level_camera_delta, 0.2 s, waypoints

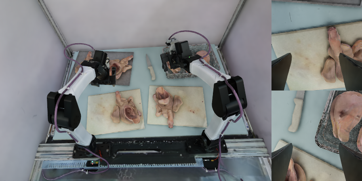R 158 767 654, -29 65 70, 92 0 39, 83. L -223 796 545, 1 91 42, 100 0 -2, 83. Camera 931, -5 85 53, 100 6 0

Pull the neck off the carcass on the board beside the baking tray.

R481515455489499497500
